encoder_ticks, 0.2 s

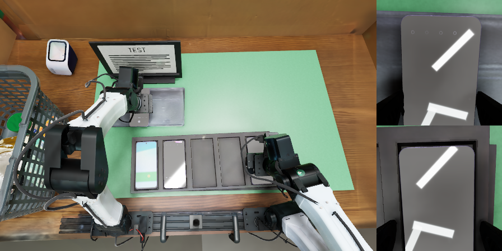R joints 12 53 27 -46 4 11, 189 -223 58, 35 -1 -94, -1 -100 0, 88. L joints -5 111 70 -30 -3 -7, 417 212 31, 33 1 -94, 0 -100 -1, 76. Camera 66 32 791, 33 -1 -94, -3 -100 0
2180,2653,2352,1525,2090,2173,88,1988,3314,2839,1712,2019,1970,76

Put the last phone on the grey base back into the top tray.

2172,2636,2432,1438,2090,2163,88,1988,3314,2839,1712,2019,1970,64
